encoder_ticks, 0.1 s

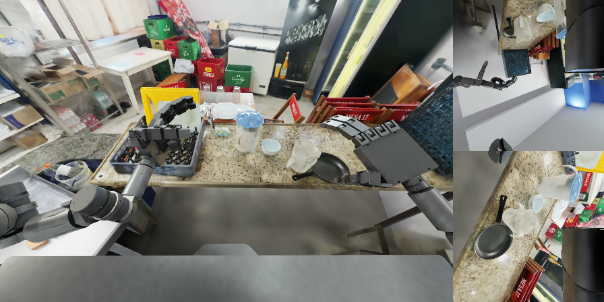R joints 83 -46 86 107 -165 -18 9, 380 -417 370, 48 -5 -88, -81 35 -46, 162, tips -100 4 163, -213 -171 119, -193 -198 119, -52 -80 42, -35 -101 42. L joints -131 -67 -21 116 46 -67 14, 430 117 469, -9 -99 11, 86 -13 -49, 168, tips -105 4 160, -204 186 113, -182 211 113, -47 84 40, -28 104 40. Torso joints 106. Base. Camera 35 1 789, 68 -1 -73, 0 -100 1
2994,1523,3027,3267,165,1842,2145,162,-100,4,163,-213,-171,119,-193,-198,119,-52,-80,42,-35,-101,42,557,1287,1809,3364,2576,1284,2204,168,-105,4,160,-204,186,113,-182,211,113,-47,84,40,-28,104,40,106,0,0,2048

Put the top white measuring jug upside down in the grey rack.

2994,1522,3027,3266,165,1842,2145,162,-101,4,163,-213,-171,120,-193,-198,119,-52,-80,41,-35,-101,41,557,1287,1809,3364,2576,1284,2204,168,-105,4,160,-203,186,113,-181,211,114,-47,84,40,-29,104,40,106,10,0,2048
